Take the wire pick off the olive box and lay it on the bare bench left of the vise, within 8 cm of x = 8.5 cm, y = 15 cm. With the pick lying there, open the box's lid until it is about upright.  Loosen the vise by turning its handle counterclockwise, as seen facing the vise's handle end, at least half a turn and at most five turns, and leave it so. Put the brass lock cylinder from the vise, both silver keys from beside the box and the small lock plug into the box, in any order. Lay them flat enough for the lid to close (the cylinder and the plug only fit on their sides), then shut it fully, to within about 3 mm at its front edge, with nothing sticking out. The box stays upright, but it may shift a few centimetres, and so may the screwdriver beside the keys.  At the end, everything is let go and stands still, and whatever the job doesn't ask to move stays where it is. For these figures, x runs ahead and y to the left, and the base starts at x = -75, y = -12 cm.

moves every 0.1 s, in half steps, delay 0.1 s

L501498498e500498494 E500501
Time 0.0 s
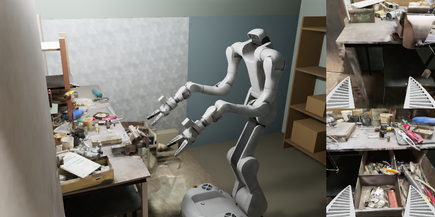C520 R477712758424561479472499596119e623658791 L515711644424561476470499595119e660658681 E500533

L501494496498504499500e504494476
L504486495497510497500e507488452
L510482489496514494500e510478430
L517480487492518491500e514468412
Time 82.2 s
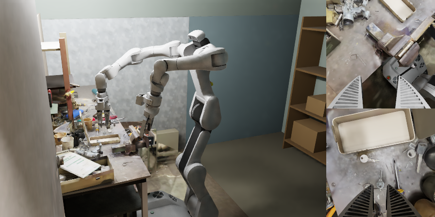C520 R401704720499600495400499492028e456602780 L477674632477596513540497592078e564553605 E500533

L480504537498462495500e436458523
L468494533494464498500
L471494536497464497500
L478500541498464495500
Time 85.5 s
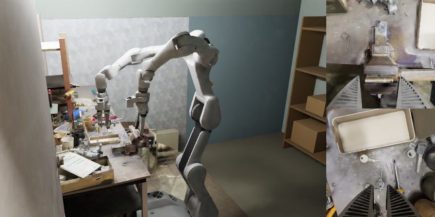C520 R401704720499600495400499492028e456602780 L466684657488599497463499593081e525540625 E500533

L496506499500500500493
L496502499500500500493
L496500499500500500486
L498500499502500501486
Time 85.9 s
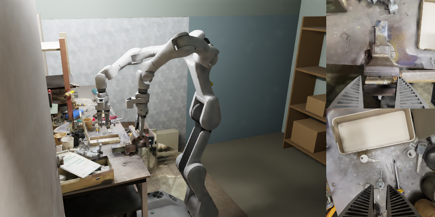C520 R401704720499600495400499492028e456602780 L466685656488599496463499593067e525541625 E500533

L498500499502502501486
L498500499500502500486
L500502500500500500493
L498500499500500500493
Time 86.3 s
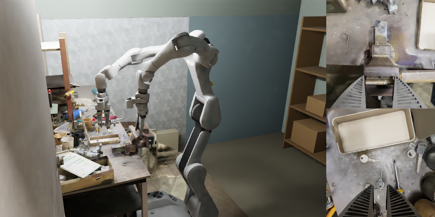C520 R401704720499600495400499492028e456602780 L466685656488599497464498593061e525541625 E500533

L498500499500500500493
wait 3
L500480500
L500460500
L498446499
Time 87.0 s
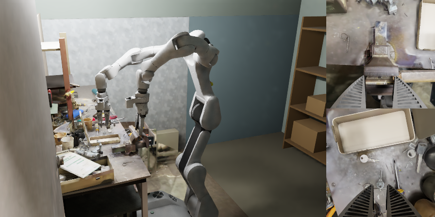C520 R401704720499600495400499492028e456602780 L466682656488599497463498593061e526539625 E500533

L497442501
L499464502
L499486502
L504496501
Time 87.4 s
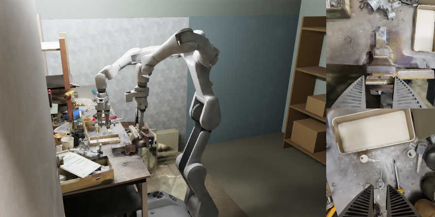C520 R401704720499600495400499492028e456602780 L465675656488599497464498593061e529536625 E500533

L504496501
L504498501
hold
hold
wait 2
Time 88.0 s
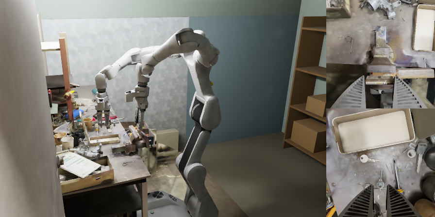C520 R401704720499600495400499492028e456602780 L466675656488599497464498593061e529536625 E500533

hold
L484500509502510505490
L470500517505522510490
L459502523506530513490
L454506526508534514490
L452506527507534515490
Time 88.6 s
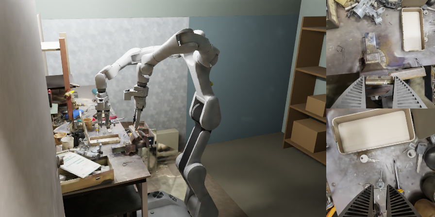C520 R401704720499600495400499492028e456602780 L458674661479598504484493598061e529537624 E500533

L453506527507534515490
L453506527507534515490
L454508526508534514490
L454508526508536514490
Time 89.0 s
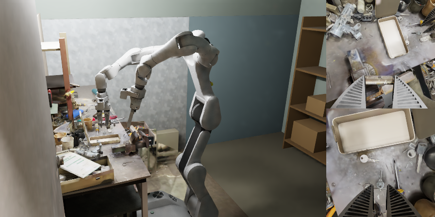C520 R401704720499600495400499492028e456602780 L448674667470594515510487599061e528540623 E500533

L456508526508536514490
L456510526508534514490
L456510526507534515490
L457516524507534515490
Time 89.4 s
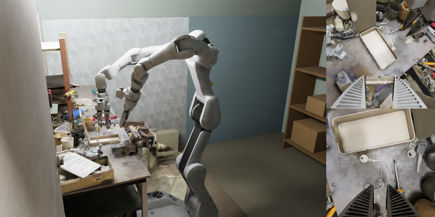C520 R401704720499600495400499492028e456602780 L440675672466590526534485593061e526544622 E500533

L456520526508534514490
L458530527508534514490
L458536527507536515490
L462544526507536515490
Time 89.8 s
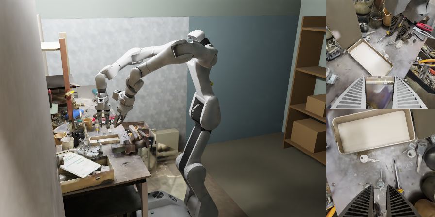C520 R401704720499600495400499492028e456602780 L430679678465584541561487578061e521551623 E500533

L465548525507534515490
L467552524508536514490
L466552523508536514490
L466552523508536514490
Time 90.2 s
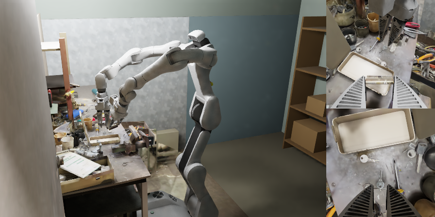C520 R401704720499600495400499492028e456602780 L422687682468578554579492560061e513563627 E500533

L466552528507536515490
L471558527506534513490
L481560523505528510490
L487554518504522508490
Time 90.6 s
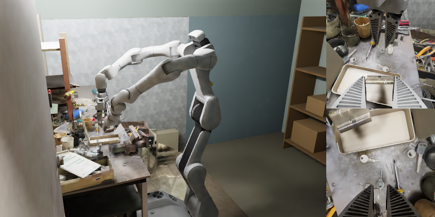C520 R401704720499600495400499492028e456602780 L415695686473573563590497542061e505576633 E500533

L497548514503512503490
L504542508
L507536503
L505528504
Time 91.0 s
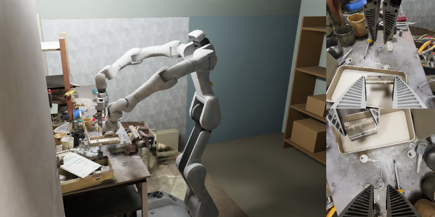C520 R401704720499600495400499492028e456602780 L413703687475571566593499537061e502588640 E500533

L505522504
L505518504
L504516501
L504516501
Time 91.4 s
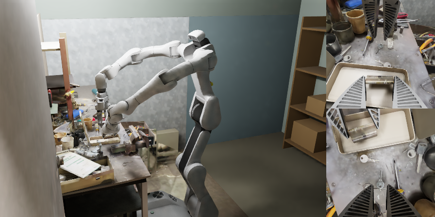C520 R401704720499600495400499492028e456602780 L413706687475571566593499536061e501592642 E500533

L503516503
L505514504
L505510504500504500516
L504504501500504500516
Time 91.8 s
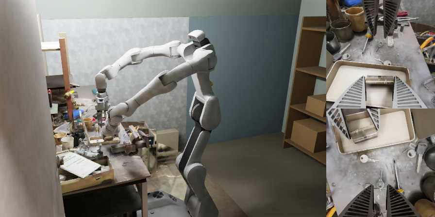C520 R401704720499600495400499492028e456602780 L414708688476571566593499536064e501594643 E500533

L504504501500502500512
L506504502
L506504502
L503504499
